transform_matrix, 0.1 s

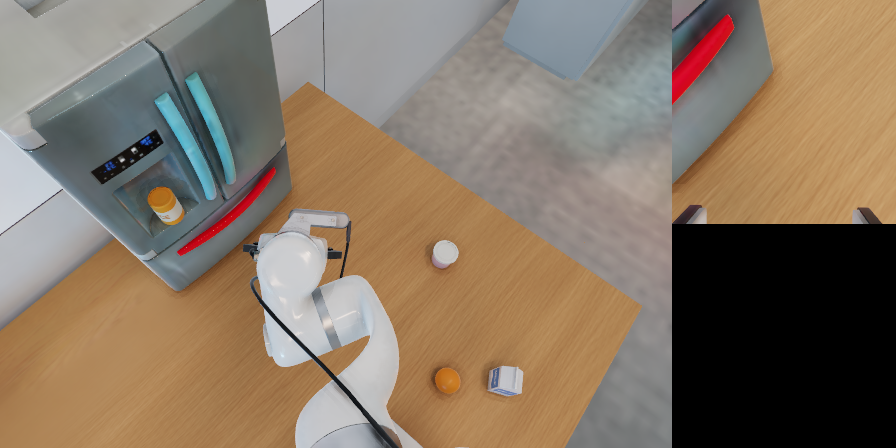R 414 -182 229, 37 -29 -88, -76 -65 -10, 72. Camera 158 -2 952, 29 -33 -90, -74 -68 1
matrix: 0.541 -0.757 0.366 0.414 -0.705 -0.646 -0.294 -0.182 0.459 -0.099 -0.883 0.229; gripper: 0.072

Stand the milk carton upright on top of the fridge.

matrix: 0.425 -0.872 0.242 0.375 -0.810 -0.486 -0.329 -0.209 0.405 -0.056 -0.913 0.199
